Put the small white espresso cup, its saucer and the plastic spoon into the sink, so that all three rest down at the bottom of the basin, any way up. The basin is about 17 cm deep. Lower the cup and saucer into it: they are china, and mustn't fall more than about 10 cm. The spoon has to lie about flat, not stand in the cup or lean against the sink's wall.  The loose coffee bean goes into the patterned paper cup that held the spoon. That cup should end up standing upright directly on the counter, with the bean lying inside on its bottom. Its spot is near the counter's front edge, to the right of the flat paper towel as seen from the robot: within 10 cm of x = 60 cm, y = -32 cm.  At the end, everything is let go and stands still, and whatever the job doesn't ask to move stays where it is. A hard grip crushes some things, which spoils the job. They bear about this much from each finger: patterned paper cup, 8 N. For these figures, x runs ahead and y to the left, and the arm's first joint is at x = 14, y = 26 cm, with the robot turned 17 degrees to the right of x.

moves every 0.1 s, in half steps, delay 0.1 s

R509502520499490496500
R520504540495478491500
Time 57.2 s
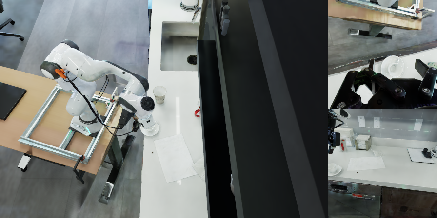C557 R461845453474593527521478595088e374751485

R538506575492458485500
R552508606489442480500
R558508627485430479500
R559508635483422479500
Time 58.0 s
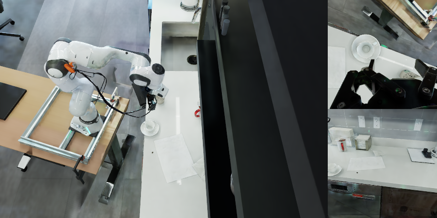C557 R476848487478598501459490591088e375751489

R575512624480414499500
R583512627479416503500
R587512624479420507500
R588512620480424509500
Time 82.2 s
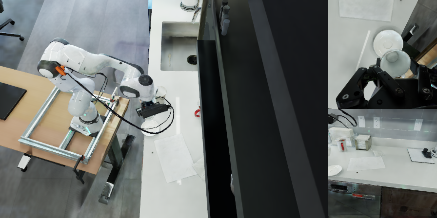C557 R479853466501600501407501463064e366752489

R496496497
hold
hold
hold
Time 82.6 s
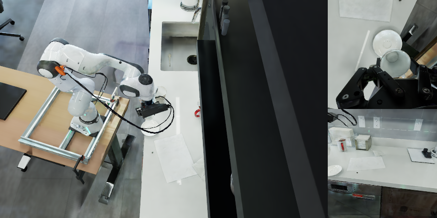C557 R479851466500600500407500462064e366752489

hold
hold
R506502525500504500490
R514502551500506500490
R525502597500510500490
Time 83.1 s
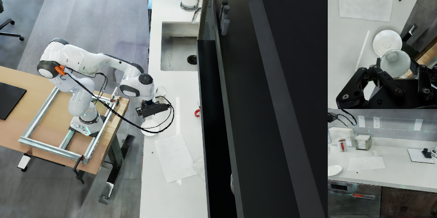C557 R479851467500600500407500463064e366752489

R537502636500512500490
R546502666502514500490
R554502679504514501490
R559506682504516501490
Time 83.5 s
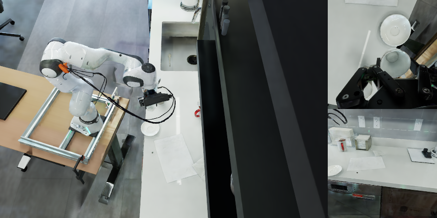C557 R482851486500600498406499467064e367752489

R563508683506516501490
R565510683506518501490
R569512684508518501490
R571514686508518501490
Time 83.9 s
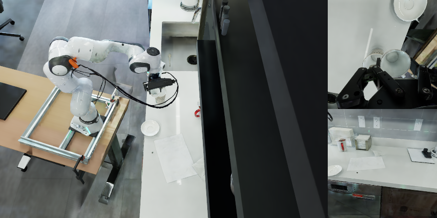C557 R488850512501600496404500474064e374752491

R573514688510518502490
R574522690508518501490
R575528689508516501490
R575542687506516501490
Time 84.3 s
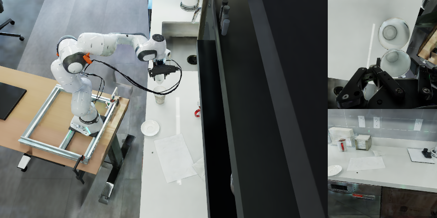C557 R494850535501600497402500481064e386752494

R577552685506516503490
R579560685506516503490
R579564687506516503490
R578568689506516503490
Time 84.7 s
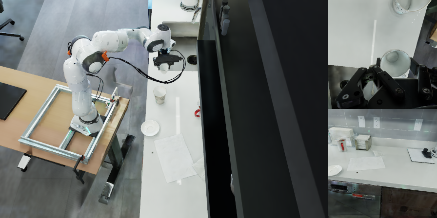C557 R502855564501600497401501489064e406757500

R574568690506516503490
R573566688506516503490
R569566686505516505490
R569580675505516505490
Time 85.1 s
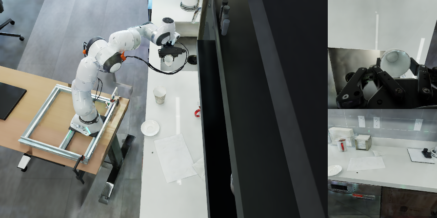C557 R509863591502600498400502495064e424769510

R566598667503516505490
R559636633503514505490
R550664603503510505490
R540686565503508505490
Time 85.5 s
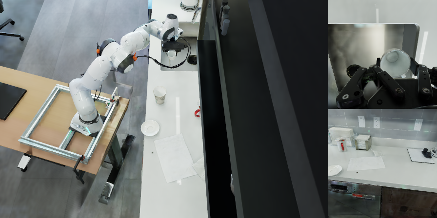C557 R514877613502600498400502501064e435786524

R534694542504506503490
R531690531506504501490
R528686529506504499490
R524660526507502497490
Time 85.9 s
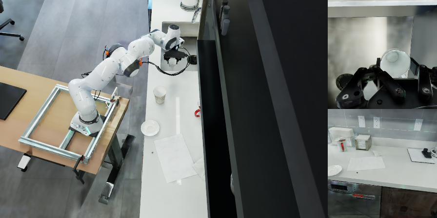C557 R516905617499600496400499503064e441804532

R522636526509502497490
R520600524509502497490
R521574522509504497490
R523544518507504497490
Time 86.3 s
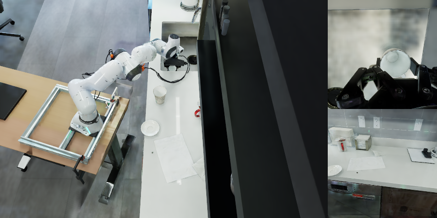C557 R516923618498600497400498503064e443815535

R522526516507502497490
R520516515507502497524
R516512513507502497525
R513514510505502497525
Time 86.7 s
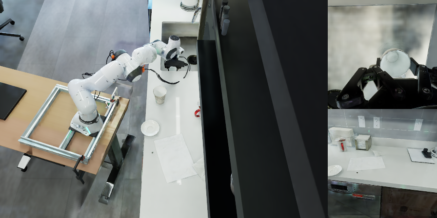C557 R517927619499600497400499503064e444819536

R511516508504502499517
R509518506504502499508
R507516505
R505510505
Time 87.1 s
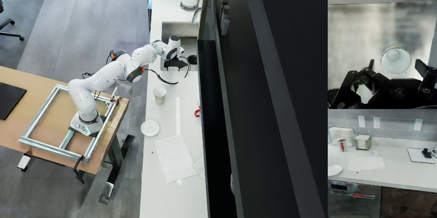C557 R519927620500600498400500504088e444821536

R502504502
hold
R498494502
R498494500
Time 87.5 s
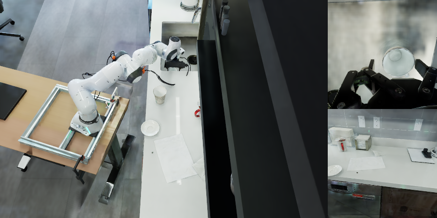C557 R519929620500600499400500504088e444822537

R496496499
R496498499
R496498499
R496498499
R496498499
R496498499
R496498499
R496498497
R496498497
R496498497
R496498497
R496498497
R496498497
R496498497
R496498497
R496498497
R496498497
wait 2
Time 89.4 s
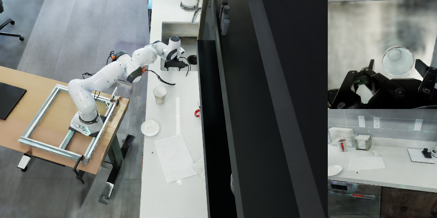C557 R519928621500600499400500504088e444822537

hold
hold
hold
hold
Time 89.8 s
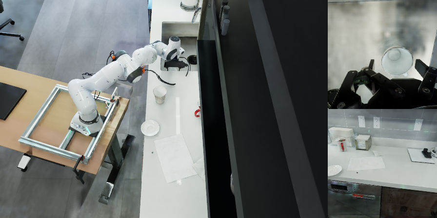C557 R519928621500600499400500504088e444821536

hold
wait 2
R500476500
R500450498
R499404496
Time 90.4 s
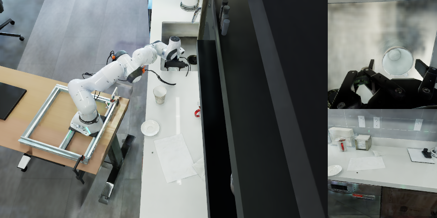C557 R519927620500600500400500505088e444820536

R498368489
R495338483
R491322478
R488320472
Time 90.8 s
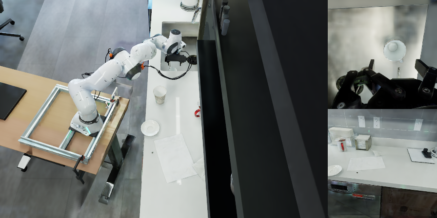C557 R520909621501600501400500505088e443810534

R485324467493496503500
R476346437477496504500
R468364412463498504500
R457408379444500505500
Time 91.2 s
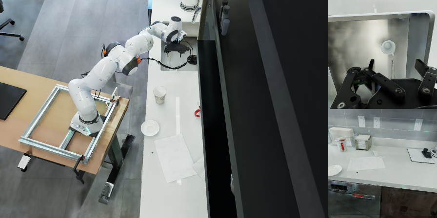C557 R518881615499600495400499506088e439796530

R457444355429500502500
R457478341417500501500
R460498337411500498500
R460506337410502495500
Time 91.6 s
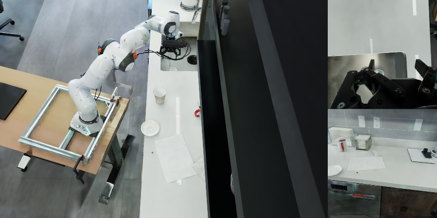C557 R508871592492592461400494506088e434790531

R458506337410502495500
R460508337414500496500
R462508336416498494500
R469518343430498495500
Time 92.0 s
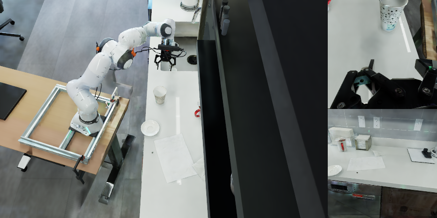C557 R499872566489566425401494509088e431791534

R476526350442498493500
R487526380463496492500
R495518406479494491500
R504506448491494490500
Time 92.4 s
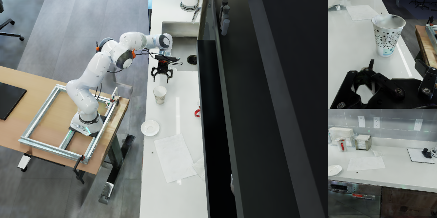C557 R494878545487542410401496512088e431790534

R512498478500492490500
R517494495502492490500
R522496504502492490500
R523500506502492490500
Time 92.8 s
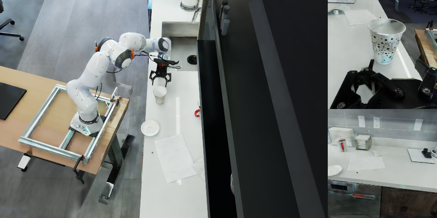C557 R492878539487539409401496512088e430787532

R525504508502492490500
R519504507501494492500
R511502506501496494500
R505500505
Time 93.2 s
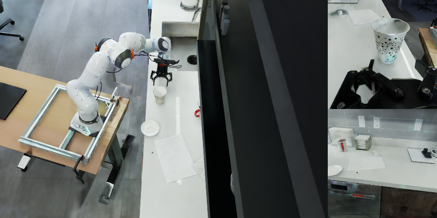C557 R494878539490540409401499510088e430787532

R501498504
hold
hold
hold
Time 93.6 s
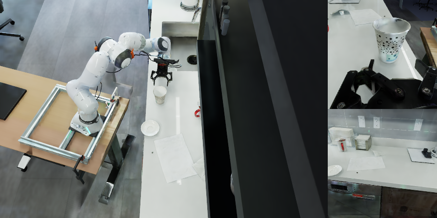C557 R495878540492541409400500509088e430787532

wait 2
R498502477
R497506455
R497508435
R495508420
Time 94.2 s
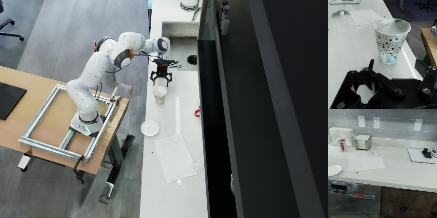C557 R495878538492540409400500508088e429785531

R494508414
R492508414
R491506419
R492506426
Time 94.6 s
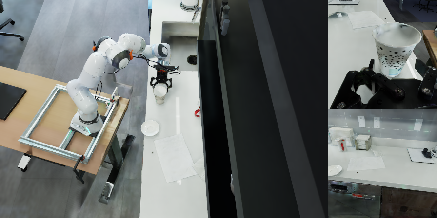C557 R494880526492540409400500509088e429781526

R494504450
R495502471
R498500489502500500493
R500500498502500500493
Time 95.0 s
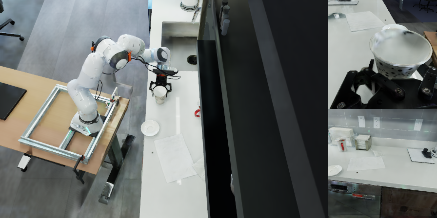C557 R493880518492540409400500509087e428777523

R502500498502500500495
hold
hold
hold
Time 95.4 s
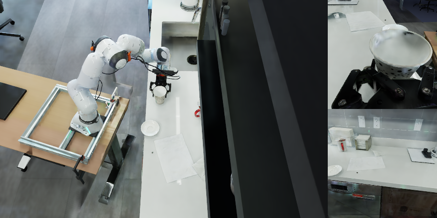C557 R493880518492540409400500509081e428777522

hold
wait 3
R500482502
R500464502
R500436502
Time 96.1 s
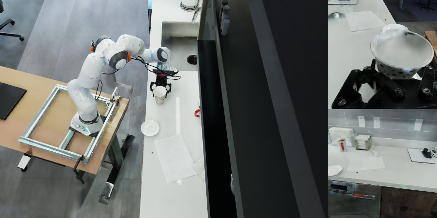C557 R494880518492541409400500509081e427776522

R496414499
R494404497
R490404496
R490432496
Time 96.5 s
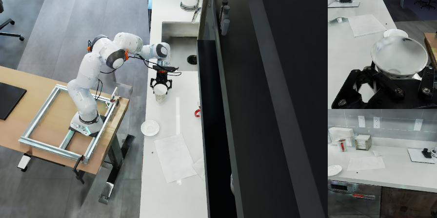C557 R495870518493542410400501509081e424772520

R491458494495500503500
R491480494493502505500
R491490494493502505500
R492494497493502505500
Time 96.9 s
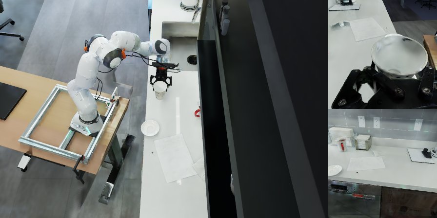C557 R494864518493543410400502509081e421769518

R492492497493502505500
R496494499495500503500
hold
hold
